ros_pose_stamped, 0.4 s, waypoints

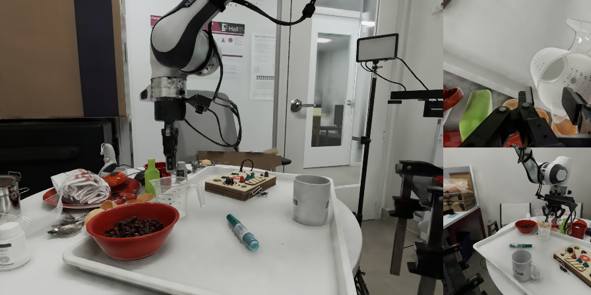R 713 -13 117, -7 11 -99, -50 86 13, 33. Camera 337 519 276, 40 -90 -17, -91 -41 0
pose: {position: {x: 0.7129, y: -0.0135, z: 0.1166}, orientation: {x: 0.259, y: -0.964, z: -0.062, w: 0.021}}
gripper: {position: 0.0331}

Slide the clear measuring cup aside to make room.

pose: {position: {x: 0.7097, y: -0.0174, z: 0.0799}, orientation: {x: 0.259, y: -0.964, z: -0.059, w: 0.018}}
gripper: {position: 0.0327}
